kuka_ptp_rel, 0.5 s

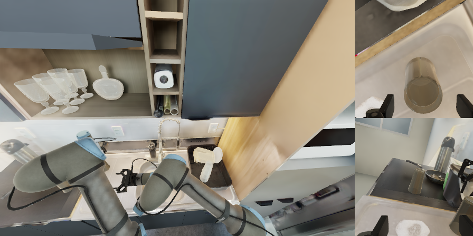R joints -34 -162 -87 56 119 -21, 447 396 166, 9 98 -18, 97 -4 25, 87. L joints -53 -137 -82 -53 90 -23, 645 586 132, 0 -1 -100, 87 -50 0, 78. Camera 51 4 1042, 78 -8 -62, -8 -100 3

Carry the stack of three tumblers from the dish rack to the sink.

R: PTP_REL {A1 0.07, A2 0.00, A3 0.08, A4 -0.05, A5 -0.09, A6 0.08}
R: GRIP(86.8)
L: PTP_REL {A1 -0.01, A2 0.39, A3 0.08, A4 -0.50, A5 0.00, A6 -0.01}
L: GRIP(78.3)
